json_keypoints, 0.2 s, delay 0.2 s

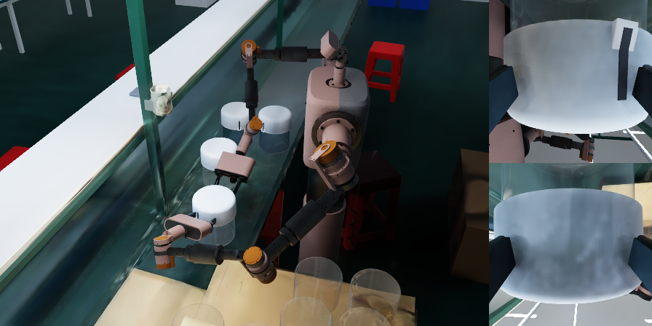R 406 102 173, 24 85 -47, -96 27 0, 78. L 454 278 169, -26 -88 -40, 96 -29 0, 78. Camera 108 1615 1360, 12 -82 -56, -99 -14 0
{"right": {"points": [377.3, -0.2, 229.8, 453.0, 88.6, 173.3, 358.7, 115.1, 173.6]}, "left": {"points": [485.4, 383.1, 217.4, 500.9, 263.8, 169.1, 407.1, 291.7, 169.3]}}

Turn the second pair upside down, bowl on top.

{"right": {"points": [375.0, -15.9, 236.9, 450.6, 72.4, 179.6, 356.4, 99.3, 180.4]}, "left": {"points": [489.2, 399.2, 223.2, 506.5, 280.6, 173.9, 412.2, 307.2, 174.2]}}
